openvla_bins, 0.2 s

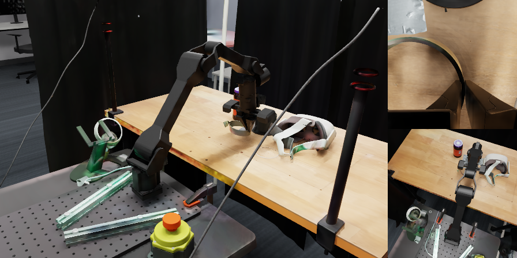R 197 0 1253, 11 86 50, 74 26 -62, 2. Camera 547, 0 -92 -40

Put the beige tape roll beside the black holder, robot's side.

127 131 130 128 128 128 0
